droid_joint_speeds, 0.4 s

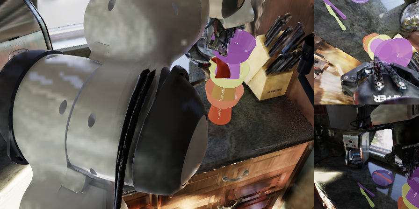R joints -44 -9 3 -116 -2 123 99, 438 -383 315, 16 -19 -97, 63 -74 25, 2. Camera -201 -12 860, 67 -20 -72, -29 -96 0

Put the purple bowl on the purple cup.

[0.00, 0.00, 0.00, -0.01, 0.00, 0.01, 0.00, 1.00]
